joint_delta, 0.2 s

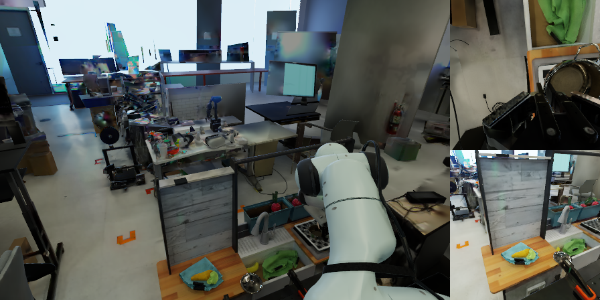R joints -23 59 -18 -89 23 143 42, 518 -416 128, -6 0 -100, 100 -5 -6, 9. Camera -129 317 997, 85 -30 -43, -33 -94 0

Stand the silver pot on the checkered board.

R449608510671488451480491
